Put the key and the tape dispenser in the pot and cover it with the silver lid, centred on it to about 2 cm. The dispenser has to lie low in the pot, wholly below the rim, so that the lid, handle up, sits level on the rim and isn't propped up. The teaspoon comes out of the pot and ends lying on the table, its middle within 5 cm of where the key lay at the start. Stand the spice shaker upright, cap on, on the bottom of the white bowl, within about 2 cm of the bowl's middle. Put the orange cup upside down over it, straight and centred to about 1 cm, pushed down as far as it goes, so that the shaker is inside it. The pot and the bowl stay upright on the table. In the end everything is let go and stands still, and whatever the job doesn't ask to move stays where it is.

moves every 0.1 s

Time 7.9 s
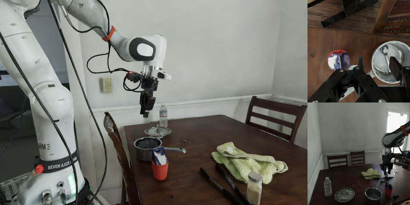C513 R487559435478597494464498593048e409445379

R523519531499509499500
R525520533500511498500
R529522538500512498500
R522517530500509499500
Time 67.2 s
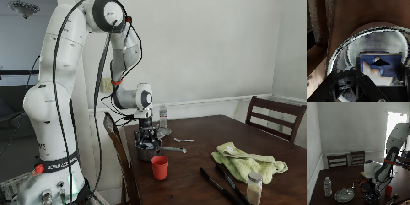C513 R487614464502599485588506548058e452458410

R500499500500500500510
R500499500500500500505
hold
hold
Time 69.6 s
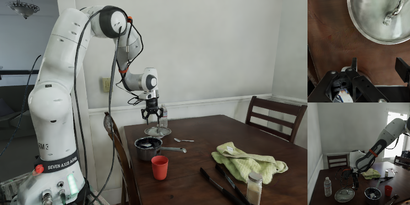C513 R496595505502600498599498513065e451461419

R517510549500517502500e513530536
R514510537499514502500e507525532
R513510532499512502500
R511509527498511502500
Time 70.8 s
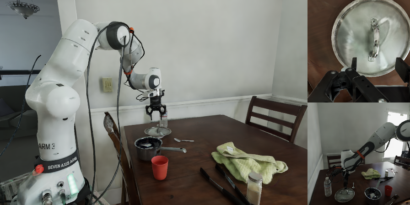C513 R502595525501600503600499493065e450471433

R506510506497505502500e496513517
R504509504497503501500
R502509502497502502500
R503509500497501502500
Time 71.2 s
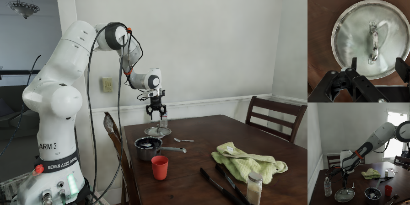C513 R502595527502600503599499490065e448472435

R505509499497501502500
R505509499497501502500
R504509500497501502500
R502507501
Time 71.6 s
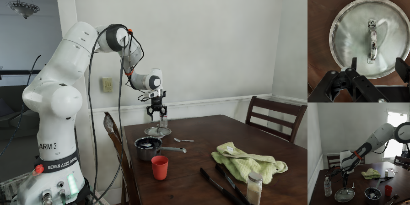C513 R503597526500600500599500489065e449473436

R501504502
hold
hold
R499497499
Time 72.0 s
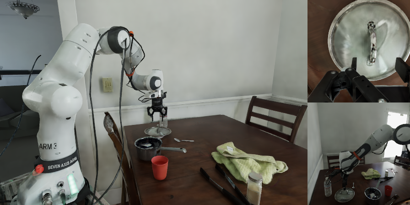C513 R503598527500600500599500489065e450475437

R498498499
R498498498
R498498498
R498498498
R498498498
R498498498
R498498498
R498498498
R498499498
R499499498
R499500498
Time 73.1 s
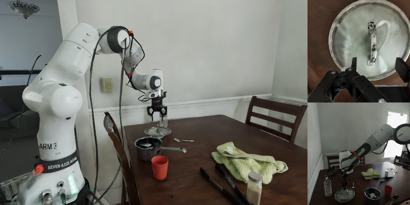C513 R503597527500600500599500489065e450474437

R499500498
hold
hold
hold
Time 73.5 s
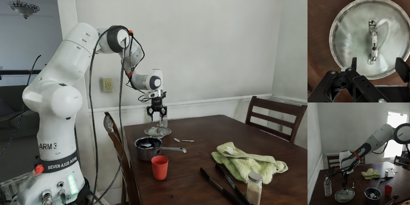C513 R503597527500600499599500489065e450474437

hold
hold
R502509505501499499475
R502515509501497499475
R503520512501496499477
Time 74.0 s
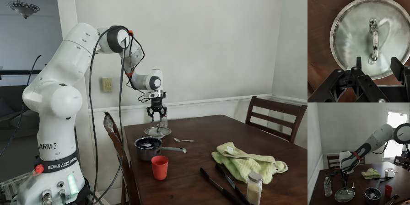C513 R502598526499600499599501489047e450474437

R505519512501497499488e497515516
R507520512501497498500e496516517
R509519512501497498500
R509518513502497497500
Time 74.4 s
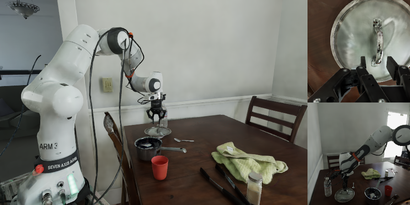C513 R501602526498600499599502490040e449476439

R509518513502497497500
R510518512502497497500e494516517
R509518512502497498500e493516518
R509517512501497497500
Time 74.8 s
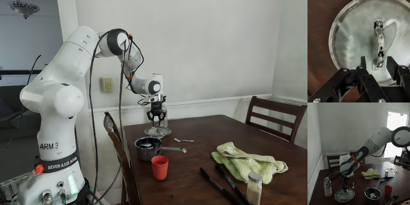C513 R501605526497600499599502489040e448477441

R509514513501497497500
R509511513501497497500
R510508512502497497500
R511507511502497497500
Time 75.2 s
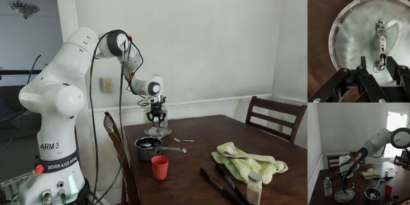C513 R501607527498600499599502490040e448479442

R510507511502497497500
R509507511501497497500
R507507510501497498500
R505505508
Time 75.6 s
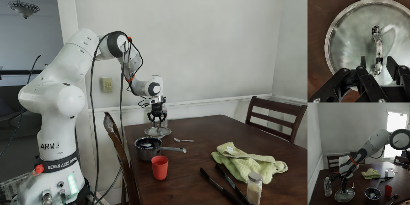C513 R503608529500600500600500492040e447480444

R503503505
R502501501
hold
R500498499
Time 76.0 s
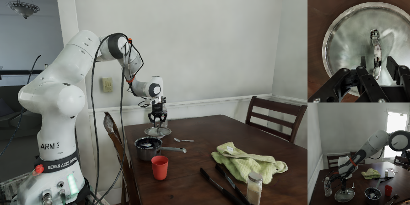C513 R504609530500600500600500493040e448481445

R499498499
R499498498
R498499498
R498499498
R498499498
R498499498
R498499498
R498499498
R498499498
R498499498
R498499498
R498499498
R499498498
R499498499
R499498499
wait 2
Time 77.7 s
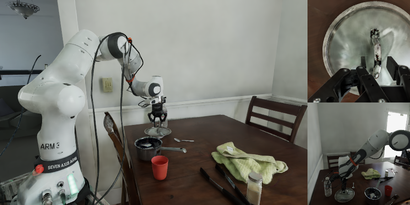C513 R504608529500600500600500493040e447481444

hold
hold
hold
R500501500500500500460
R501500500500500500460
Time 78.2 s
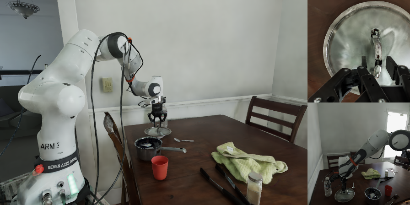C513 R503608529500600500600500493032e447481444

R501500500500500500462
R501500500500500500473
R501500500500500500484
R500500500500500500488
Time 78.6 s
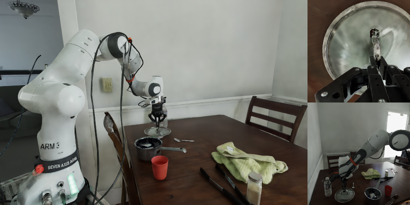C513 R503608529500600500600500493012e447480444

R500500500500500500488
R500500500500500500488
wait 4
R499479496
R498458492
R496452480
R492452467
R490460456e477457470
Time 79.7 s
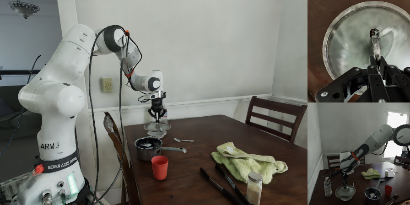C513 R503598526500600502600500492012e445473439

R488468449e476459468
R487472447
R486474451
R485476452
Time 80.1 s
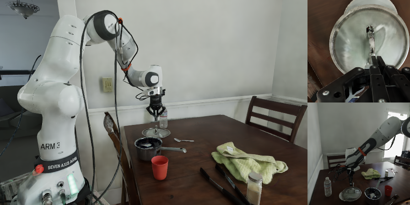C513 R500590512499600499600501492003e440463430

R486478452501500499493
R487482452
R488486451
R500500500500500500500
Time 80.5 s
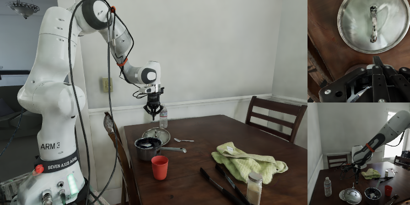C513 R497585499497600500600503491000e436456421

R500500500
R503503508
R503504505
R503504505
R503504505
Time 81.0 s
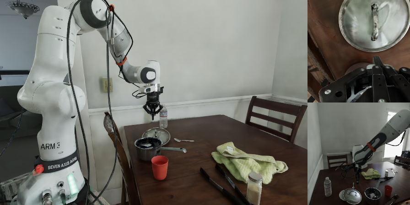C513 R496584499498600500600502491000e436455420

R506518510507499498540
R509532516514497496540
R509532514513497496538
R509538513515497495528
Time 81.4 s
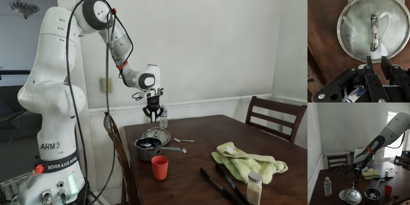C513 R497591502499599511600501494027e437457422

R511539515517496495518
R510531513515497495509
R510531510510498496500
R509528510506499496500
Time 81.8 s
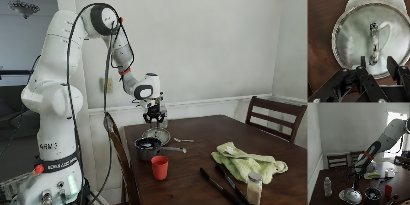C513 R498601505502597524600499496040e442460425

R508525512505499497500
R507519511504499498500
R507517511503499498500
R509514511
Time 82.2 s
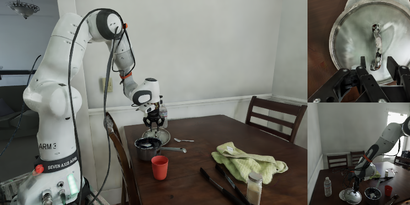C513 R498606506503596526600498497040e445463428

R509513512
R508513512
R508513511
R508513511
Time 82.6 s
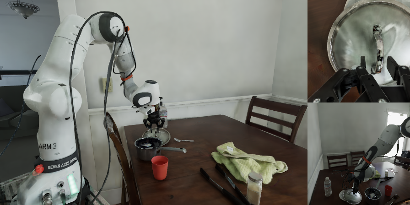C513 R498609507503596527600498497040e446465429

R509513511
R509510510
R508508509
R508505509
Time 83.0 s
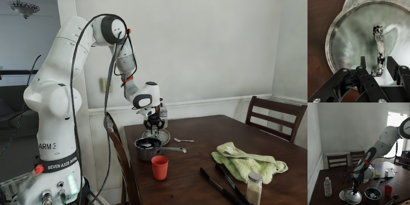C513 R499611508503596527600498497040e447467431

R507504508
R507503508
R507503507
R506503506
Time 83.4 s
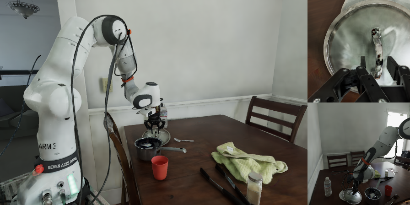C513 R500612509504596528600497497040e448468431

R504503504
R502502503
hold
hold
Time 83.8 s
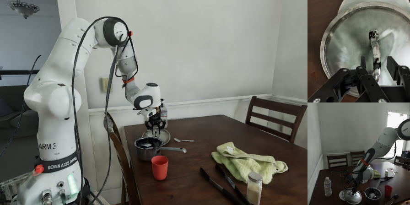C513 R501613510504596528600497497040e449469432

hold
R500498499
R500498499
R500499499
R499499499
R499499499
R499499499
R499499499
R499499499
R499499499
R499499499
R499499499
R499499499
R499499499
R499499499
R499499499500500500460
R499499499500500500460
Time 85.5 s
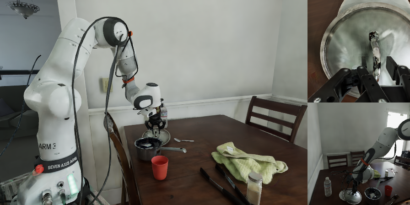C513 R501612510504596528600496497033e449469432

R499499498500500500462
R499499498500500500472
R499499498500500500483
R500499499500500500488
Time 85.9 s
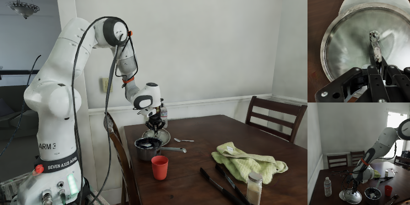C513 R500612510504596528600497497012e449468432

R500499499500500500488
R500499500500500500488
hold
hold
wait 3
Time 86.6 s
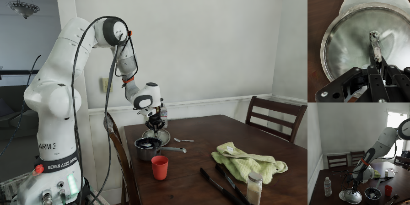C513 R500612509504596528600497497012e449468432

hold
hold
hold
R500486500
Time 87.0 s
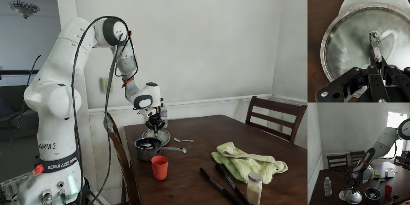C513 R500612510504596528600496497012e448468431

R500472500
R500456500499500501490
R498445498497500501490
R496438494494500502490
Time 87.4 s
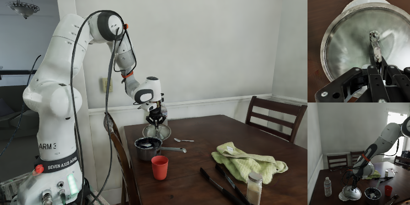C513 R502604511505596529600496498012e445464428

R494435491491500502490
R491448476489500502490
R489462463489501502490
R490478461490501501490
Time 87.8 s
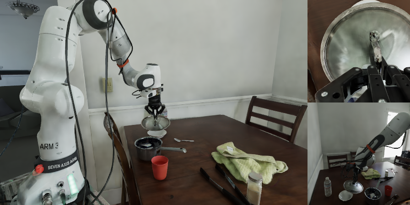C513 R500585506502598522600498499012e437455419

R489493454490501501490
R488501451490501501490
R488504455491501501490
R488504454492501501490
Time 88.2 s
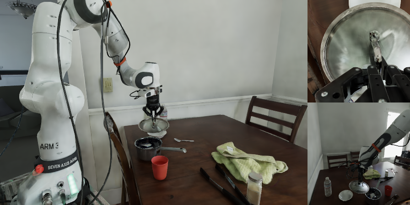C513 R497586494501599515600499499012e434452413

R488502453492501500490
R489500457492501500490
R489500455492501500490
R488500453492501500490
